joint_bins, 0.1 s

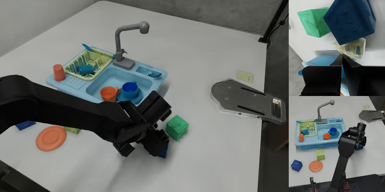R joints -30 145 94 -6 -20 90, 516 -228 62, 62 5 -79, -73 42 -54, 0. Camera 204 -360 569, 62 28 -73, 43 -90 2

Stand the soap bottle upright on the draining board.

128 129 129 128 128 128 0
